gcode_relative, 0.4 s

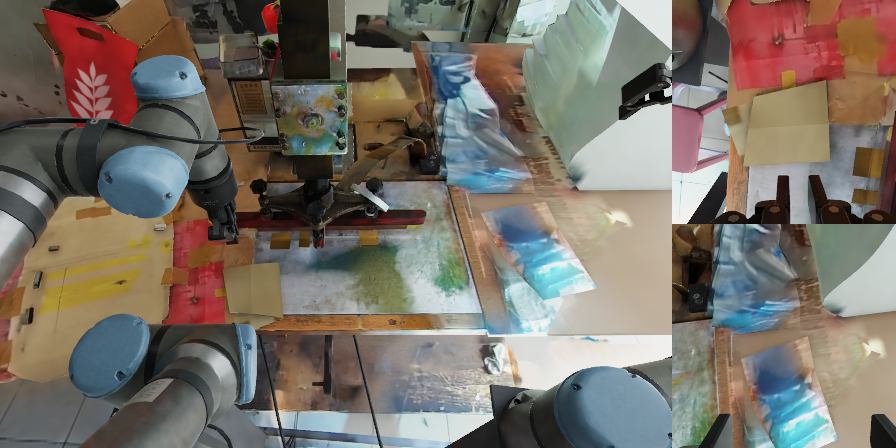R 374 -418 400, 45 -3 -89, -2 -100 2, 88. L 232 238 197, 0 0 -100, 98 22 0, 15. Camera -138 -6 739, 61 8 -79, 12 -99 -1

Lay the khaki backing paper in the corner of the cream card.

T2 G91 G1 X-10.4 Y16.9 Z-40.2 A-0.1 B0.2 C-29.0 S29.1
